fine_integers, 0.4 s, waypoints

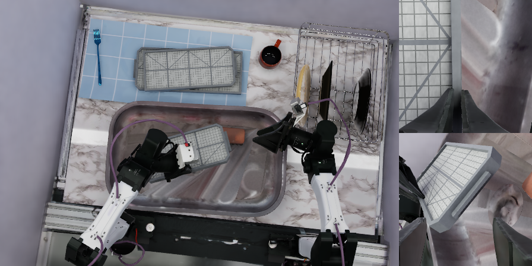R 341 -102 237, 27 95 -13, 53 -26 -81, 50. L 212 99 197, 10 -81 -58, -90 -32 29, 7. Camera 148 55 1505, 14 2 -99, 13 -99 0
34143,-10220,23651,-17186,-2913,-6620,4981,21225,9884,19740,19615,-11715,7310,664

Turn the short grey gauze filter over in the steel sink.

34066,-8827,26605,-16462,587,-6433,4962,25778,7365,25817,18232,-4643,7721,0
